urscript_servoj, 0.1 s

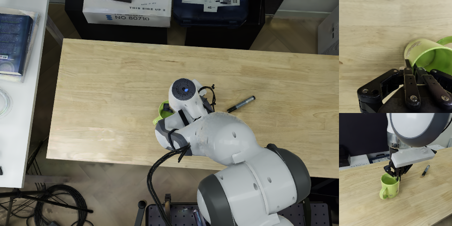R joints 14 34 4 -126 -8 160 31, 513 180 77, 0 0 -100, 9 100 0, 6. Camera 261 226 1340, 19 0 -98, -2 -100 0
servoj([0.2498, 0.5974, 0.0699, -2.1940, -0.1472, 2.7962, 0.5380])
rq_move(238)

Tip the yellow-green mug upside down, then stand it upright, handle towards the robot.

servoj([0.1002, 0.4650, 0.1960, -2.2615, -0.0475, 2.7412, 0.4046])
rq_move(254)
